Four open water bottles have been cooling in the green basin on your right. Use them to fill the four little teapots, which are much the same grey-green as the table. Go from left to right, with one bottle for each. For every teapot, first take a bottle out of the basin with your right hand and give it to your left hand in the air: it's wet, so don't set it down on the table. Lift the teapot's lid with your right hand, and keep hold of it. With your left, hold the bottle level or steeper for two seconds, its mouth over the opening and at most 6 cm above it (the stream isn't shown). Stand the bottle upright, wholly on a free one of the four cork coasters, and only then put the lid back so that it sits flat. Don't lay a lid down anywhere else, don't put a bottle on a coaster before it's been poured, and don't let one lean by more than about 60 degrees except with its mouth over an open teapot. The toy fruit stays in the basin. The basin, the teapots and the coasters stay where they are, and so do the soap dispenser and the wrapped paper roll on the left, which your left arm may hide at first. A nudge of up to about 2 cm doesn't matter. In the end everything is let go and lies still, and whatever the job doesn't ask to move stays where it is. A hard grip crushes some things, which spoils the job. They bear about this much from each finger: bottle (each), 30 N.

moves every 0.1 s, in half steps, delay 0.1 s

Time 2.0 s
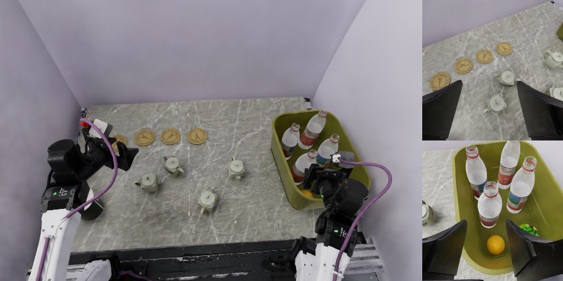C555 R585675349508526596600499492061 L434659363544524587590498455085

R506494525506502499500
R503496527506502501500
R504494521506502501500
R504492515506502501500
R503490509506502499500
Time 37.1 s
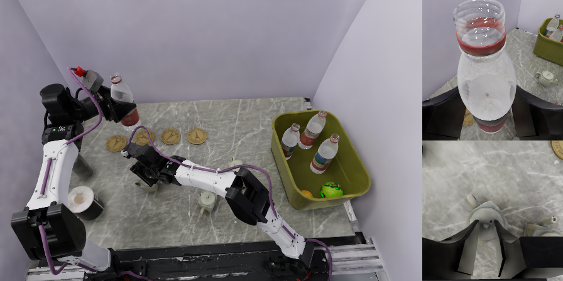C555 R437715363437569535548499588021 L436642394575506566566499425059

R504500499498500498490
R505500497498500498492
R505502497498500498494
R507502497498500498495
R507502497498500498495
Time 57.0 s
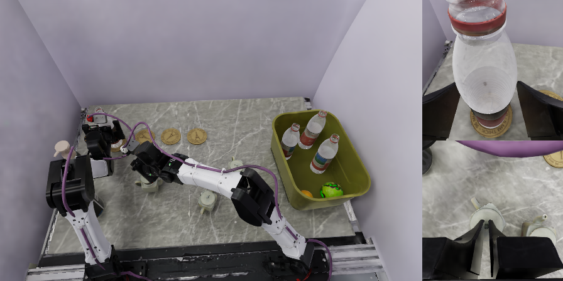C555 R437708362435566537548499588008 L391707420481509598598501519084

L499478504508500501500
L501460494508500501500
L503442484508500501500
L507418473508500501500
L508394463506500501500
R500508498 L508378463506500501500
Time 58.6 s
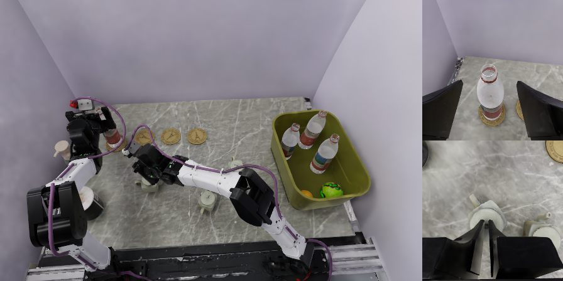C555 R438711362435567536548499588008 L393677410481507598598501519084

R498520500 L502448488
R498522500 L502446488
R498518500 L502450490
R498522500498500498500 L501458492
R498530500 L501464494
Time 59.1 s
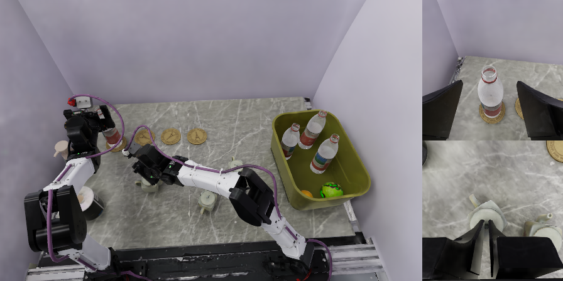C555 R438712362436567536548499588008 L393674409481508598598501519084

R500530500 L501468494
R498526500 L501468494
R500522500 L501466494
R500522498 L501466494506500501500
R500522498 L501474496
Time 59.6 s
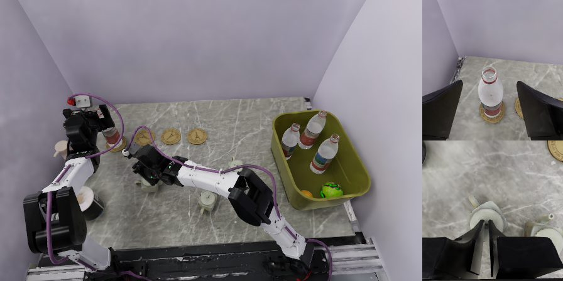C555 R438713362436568536548499588008 L393672409481507598598501519084

R500522498 L500488498
R500520498 L500504500
R500514498 L500510502
R500506498 L500510502
R502506498 L500508502
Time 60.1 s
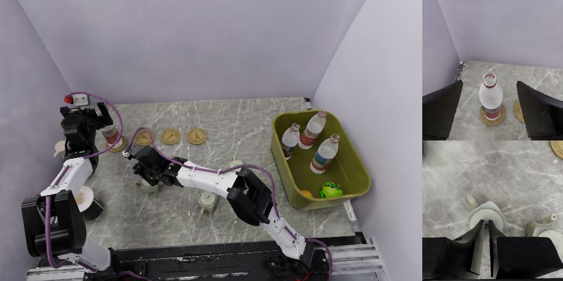C555 R437715362436568536548499588008 L393669408481505598598501519084

R502506498 L500508502
R502506498 L500508502
R502506498 L500508502
R502506498 L500508502
R503506496 L500508502
R502506498 L500508502
R502504498 L500508502
R502504498 L500508502
R502504498 L500508502
R502504498 L500506502
R502504498 L500504500
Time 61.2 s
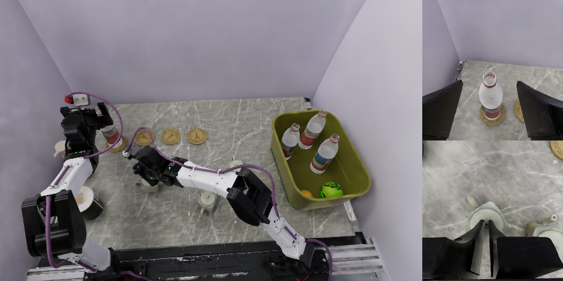C555 R437715362436568536548499588008 L393669408481505598598501519084

R502504498
R502504498
R502504498
R502504498
R502504498498500498519
R502504498498500498519
R502504498498500498516
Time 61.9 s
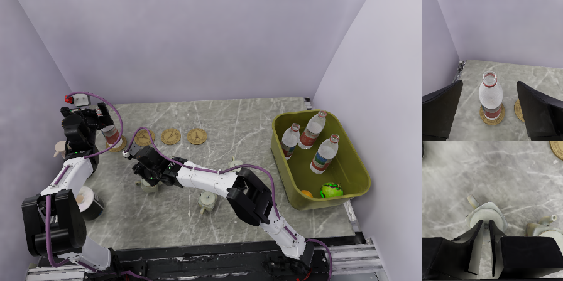C555 R437715362436568536548499588017 L393670408481506598598501519084

hold
hold
hold
hold
R500476500502500502500
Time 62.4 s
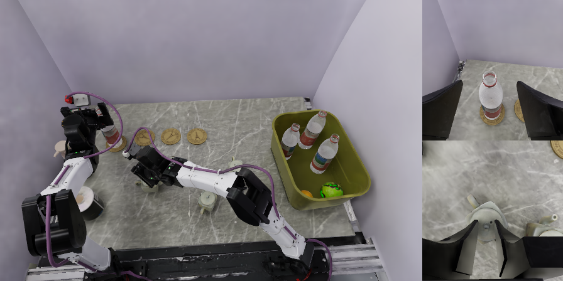C555 R437716362436568536548499588026 L393670408481506598598501519084

R500448500505500509500
R498408502509500516500
R494370501514500525500
R512336502519504532534
R508338503519504532534
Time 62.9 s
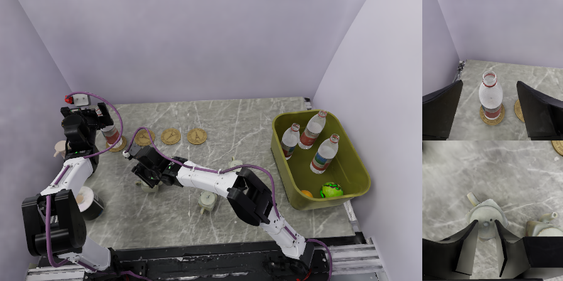C555 R439715361437569535548499588031 L393670408481506598598501519084

R503352507519504532524
R505340515522508536500
R536372516521514530500
R564384515522520528500
R578380518525524529500
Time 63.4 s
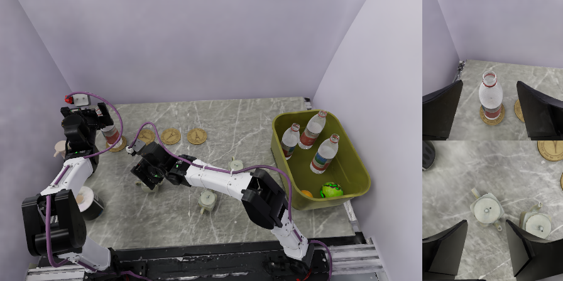C555 R444704359435565538550499587059 L393670408481506598598501519084

R553378523525522531500
R554382530527524533500
R559392533525526531500
R580408528524528526500
R562406529522526526500
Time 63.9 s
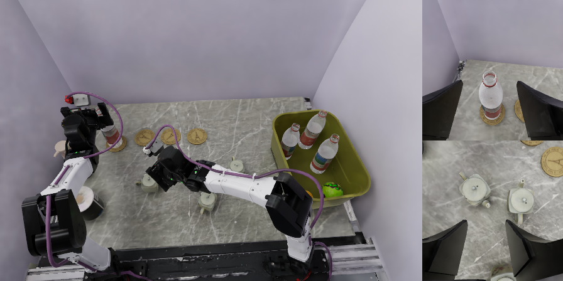C555 R459699357438562548558496581059 L393670408481506598598501519084

R562398531525526529500
R564400529525526529500
R583412525524528526500
R567412526522524526500
R566410528524526526500
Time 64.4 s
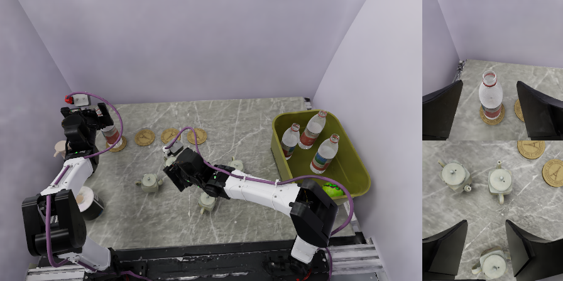C555 R474696357444559558568493573059 L393670408481506598598501519084

R569412526524526524500
R586422521525528523500
R569424522523526522500
R571422522522526524500
R573424523523526522500
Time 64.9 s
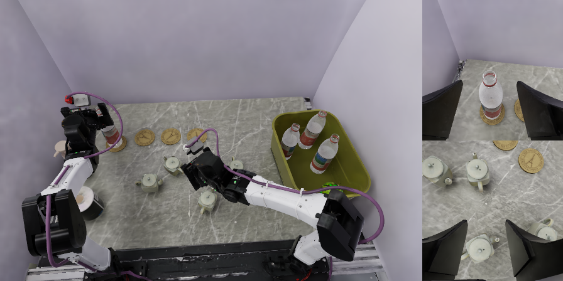C555 R488692358450555567576491564059 L393670408481506598598501519084

R592434520523528520500
R576434519521526520500
R576434517521526520500
R578438516521526518500
R595448512520528516500
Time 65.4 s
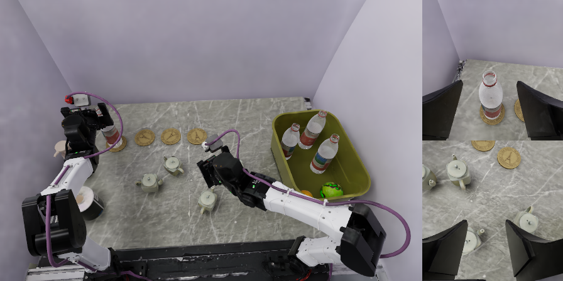C555 R501688359456550575583491555059 L393670408481506598598501519084

R581448514518524513500
R581446514520526516500
R583452512518526513500
R598460509518528511500
R582458508516524511500
